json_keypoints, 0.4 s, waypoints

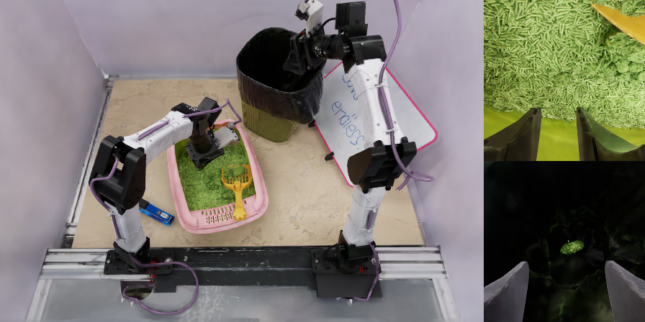R 495 -145 347, 59 65 -48, 74 -67 -1, 59. L 302 139 82, 6 -12 -99, -89 -46 0, 31. Camera -163 1 946, 48 0 -88, 0 -100 0
{"right": {"points": [424.7, -223.3, 404.8, 465.9, -118.9, 346.9, 524.1, -172.0, 346.3]}, "left": {"points": [294.8, 153.6, 200.5, 279.5, 127.6, 81.6, 324.5, 151.0, 81.5]}}

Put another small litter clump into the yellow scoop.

{"right": {"points": [424.7, -223.3, 404.8, 465.8, -118.7, 346.9, 524.4, -172.1, 346.2]}, "left": {"points": [296.3, 153.0, 154.2, 279.2, 129.7, 35.0, 323.6, 154.8, 34.6]}}
